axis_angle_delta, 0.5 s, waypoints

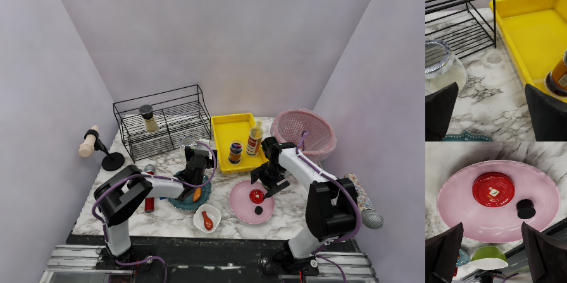R 261 -219 81, -1 0 -100, -85 -52 1, 77. L 417 28 121, 98 -12 -14, -12 -99 -1, 87. Camera -104 -24 846, 63 1 -78, 2 -100 0

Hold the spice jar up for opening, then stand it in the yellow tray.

right position: 0.0 0.1 -0.2; rotation: 0.01 0.69 0.72 0.6; gripper: 7.7
left position: 0.2 4.6 -0.3; rotation: -0.03 -0.09 0.99 15.3; gripper: 8.7
